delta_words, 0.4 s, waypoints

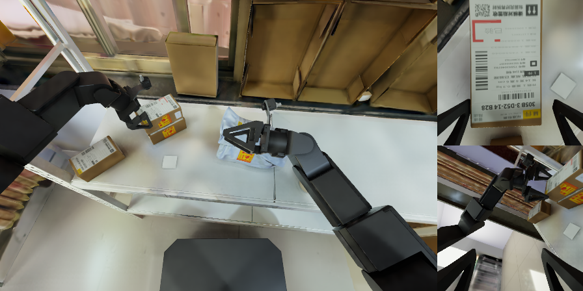R 25 404 260, -99 0 17, 7 91 42, 77. L -254 521 415, 33 93 18, 55 -3 -83, 99. Base. Camera 651, 0 87 50, 100 0 0

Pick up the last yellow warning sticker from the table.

R right 0 close 1 L right 25 up 66 near 31 cw 9 tipleft 7 close 1 B500500500
